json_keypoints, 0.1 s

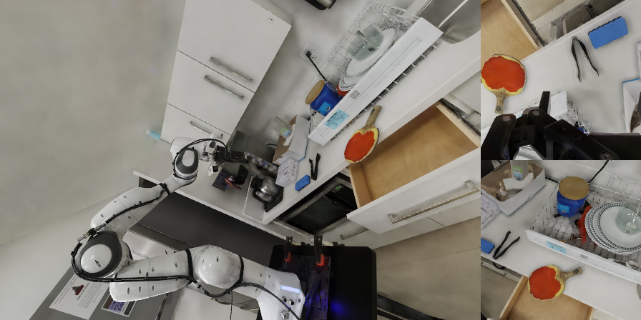R 447 -3 368, 24 -4 -97, 26 97 3, 88. Camera -13 -764 542, 50 85 -15, 31 -34 -89
{"arm": {"points": [417.9, 2.1, 484.3, 433.3, -54.7, 366.7, 461.3, 49.2, 369.5]}}

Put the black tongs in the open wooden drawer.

{"arm": {"points": [423.7, 1.9, 474.4, 440.7, -47.6, 356.7, 463.7, 43.1, 359.1]}}
